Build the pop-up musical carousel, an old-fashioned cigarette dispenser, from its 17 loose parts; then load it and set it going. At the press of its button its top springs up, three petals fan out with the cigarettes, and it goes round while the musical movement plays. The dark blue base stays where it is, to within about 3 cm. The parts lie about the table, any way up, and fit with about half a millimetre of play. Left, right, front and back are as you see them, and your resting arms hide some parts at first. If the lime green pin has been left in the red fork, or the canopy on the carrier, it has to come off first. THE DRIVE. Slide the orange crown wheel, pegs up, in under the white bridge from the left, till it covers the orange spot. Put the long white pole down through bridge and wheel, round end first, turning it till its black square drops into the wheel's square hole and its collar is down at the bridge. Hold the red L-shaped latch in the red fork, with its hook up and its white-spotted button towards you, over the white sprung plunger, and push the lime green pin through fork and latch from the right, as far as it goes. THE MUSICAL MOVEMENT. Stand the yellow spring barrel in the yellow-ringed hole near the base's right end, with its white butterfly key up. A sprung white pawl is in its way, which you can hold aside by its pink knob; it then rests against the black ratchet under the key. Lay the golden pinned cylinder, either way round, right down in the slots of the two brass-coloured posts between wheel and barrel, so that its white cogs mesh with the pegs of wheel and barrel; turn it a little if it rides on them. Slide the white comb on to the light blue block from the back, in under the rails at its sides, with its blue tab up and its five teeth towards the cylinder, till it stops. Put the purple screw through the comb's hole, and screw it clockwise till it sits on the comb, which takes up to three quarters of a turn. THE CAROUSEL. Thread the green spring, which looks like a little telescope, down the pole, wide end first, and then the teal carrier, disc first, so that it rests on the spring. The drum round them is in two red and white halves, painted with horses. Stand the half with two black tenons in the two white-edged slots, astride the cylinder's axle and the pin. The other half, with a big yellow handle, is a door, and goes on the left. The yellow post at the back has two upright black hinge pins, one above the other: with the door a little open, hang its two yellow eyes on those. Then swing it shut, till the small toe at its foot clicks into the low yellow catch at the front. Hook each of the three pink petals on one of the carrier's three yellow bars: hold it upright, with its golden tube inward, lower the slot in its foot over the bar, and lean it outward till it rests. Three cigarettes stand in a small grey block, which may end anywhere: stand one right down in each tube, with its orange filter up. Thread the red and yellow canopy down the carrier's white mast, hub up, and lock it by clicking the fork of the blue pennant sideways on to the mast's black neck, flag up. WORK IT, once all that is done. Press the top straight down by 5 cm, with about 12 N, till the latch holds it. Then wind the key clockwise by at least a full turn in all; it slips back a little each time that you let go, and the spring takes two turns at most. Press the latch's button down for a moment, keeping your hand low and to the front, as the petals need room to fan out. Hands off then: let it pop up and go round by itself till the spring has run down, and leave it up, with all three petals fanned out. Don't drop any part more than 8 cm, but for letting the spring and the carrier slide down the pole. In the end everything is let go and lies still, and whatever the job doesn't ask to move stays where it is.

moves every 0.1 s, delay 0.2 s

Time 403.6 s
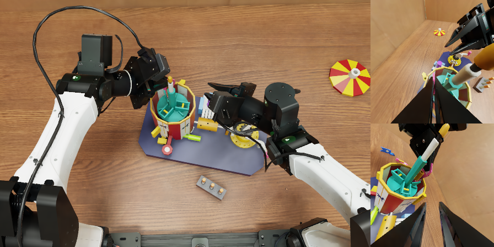C571 R516670331425525561530431566024 L492668333580552528529506405002

L497503500
L497503500
L497503500
L497503500
L497503500
L497503500
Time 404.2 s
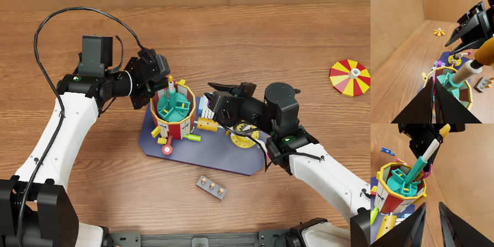C571 R516670331425525561530431566024 L493668333581552528528507404002

L498503501
L498503501
L498503501
L498503501
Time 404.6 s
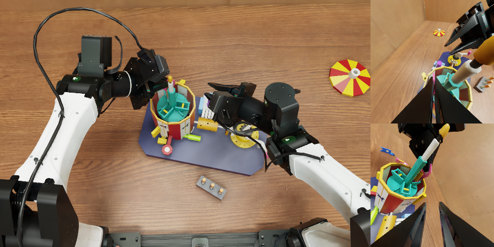C571 R516670331425525561530431566024 L492668333581551528528507404002

L499503501
L499503501
L499503501
L499503501
L499503501
L499502500
L499502501
L499502501
L499502500
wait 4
L498501502495499498498
L498501504491498497498
L497500508488497496498
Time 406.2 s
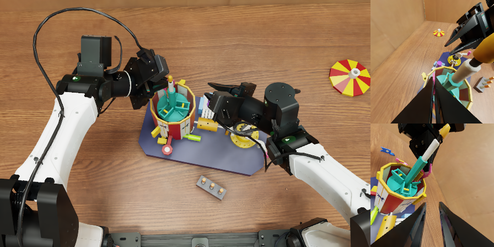C571 R516670331425525561530431566024 L492668333582551527528506404002

L497499509487497497498
L497501510484498495498
L496502511482498494498
L497501509486499495498
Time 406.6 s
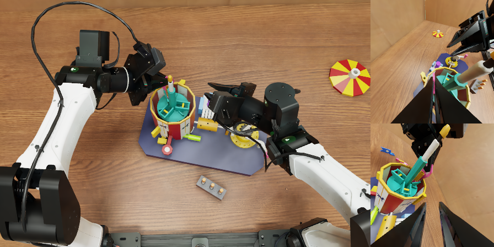C571 R516670331425525561530431566024 L491668335584550521530490405002

L498501508488499496498
L498502508488499497498
L498502509487500496498
L498503509486500496498
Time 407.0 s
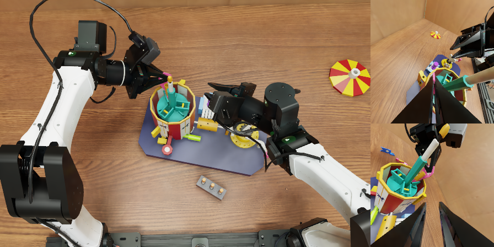C571 R516670331425525561530431566024 L490669337587547513529472409002

L498503509486500496498
L499502507491500498498
L500501505
L500499503
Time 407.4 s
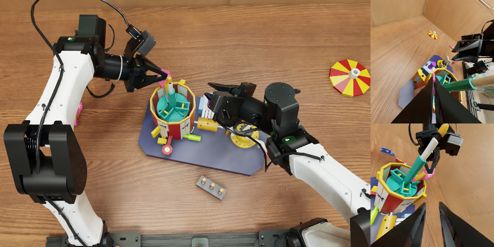C571 R516670331425525561530431566024 L489670340590543505527453416002

L501499503
L501499503502501502498
L501499503502501502498
L501499503502501502498
L501499503502501502498
L501499503502501502498
L501499503502501502514
L501499503502501502512
